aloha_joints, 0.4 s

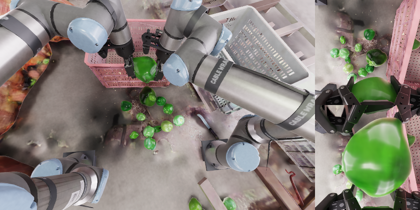R joints -43 -92 -103 -70 105 -33, 396 -49 374, -14 24 -96, 97 -14 -17, 67. L joints -108 -96 -96 -85 79 -111, 418 57 376, -16 -14 -98, 98 5 -17, 81. Camera 70 4 905, 31 -8 -95, -8 -99 6
[-1.886, -1.673, -1.669, -1.478, 1.383, -1.940, 0.93, -0.749, -1.614, -1.801, -1.220, 1.837, -0.579, 0.77]

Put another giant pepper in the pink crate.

[-1.840, -1.769, -1.563, -1.490, 1.408, -1.922, 0.92, -0.813, -1.755, -1.662, -1.220, 1.867, -0.676, 0.77]
